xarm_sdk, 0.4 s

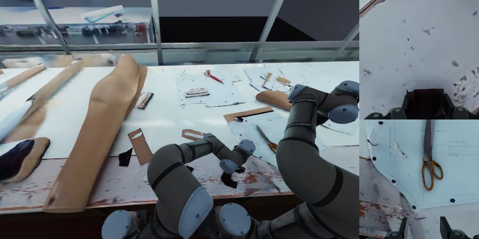R 372 -721 302, 0 0 -100, 21 -98 0, 45. L 278 -363 28, 0 0 -100, -60 -80 0, 46. Camera -57 -1 961, 64 -4 -77, -6 -100 1
right.set_servo_cartesian([372.1, -720.9, 301.7, 180.0, 0.2, 12.1])
right.set_gripper_position(437)
left.set_servo_cartesian([277.8, -363.0, 28.2, 180.0, 0.1, -36.9])
left.set_gripper_position(450)

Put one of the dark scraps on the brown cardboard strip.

right.set_servo_cartesian([372.1, -721.0, 301.8, 180.0, 0.3, 12.2])
left.set_servo_cartesian([287.6, -338.2, 120.6, 179.9, -0.2, -36.9])
left.set_gripper_position(407)
